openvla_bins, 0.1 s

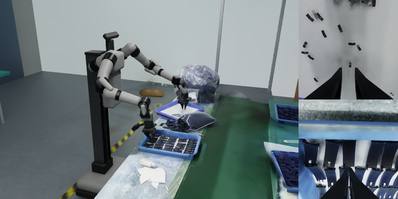R 14 250 1620, 15 94 29, 27 -32 91, 2. L 283 69 2149, 0 94 35, -91 -15 40, 18. Camera 836, 0 -94 -34

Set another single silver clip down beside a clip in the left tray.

128 130 129 128 128 128 3 126 129 128 128 128 128 54
